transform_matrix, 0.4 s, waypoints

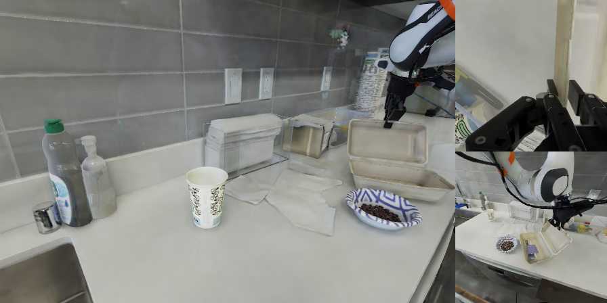R 496 -420 157, 17 -27 -95, -51 80 -31, 20. Camera 230 488 345, 72 -59 -36, -63 -78 2
matrix: -0.842 -0.512 0.167 0.496 -0.539 0.800 -0.265 -0.420 0.002 -0.313 -0.950 0.157; gripper: 0.020

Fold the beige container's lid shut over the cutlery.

matrix: -0.838 -0.513 0.188 0.494 -0.546 0.784 -0.295 -0.416 0.004 -0.350 -0.937 0.166; gripper: 0.000
